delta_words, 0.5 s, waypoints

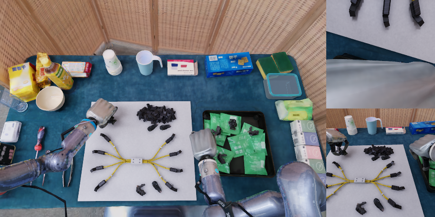R 147 768 143, -1 100 0, -30 -1 95, 53, tips -26 84 126, -38 130 140, -48 81 99, -53 75 77, -67 75 62. L -239 804 269, 0 100 -1, 49 1 87, 35, tips -1 88 123, 16 119 147, 21 86 90, 34 80 75, 51 84 68. Camera 840, 0 93 37, 100 0 0

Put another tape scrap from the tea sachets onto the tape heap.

R right 55 down 9 near 25 cw 3 open 7t500501499i500500500 L right 10 up 21 away 3 tipaway 0 close 10t500500500i500500500
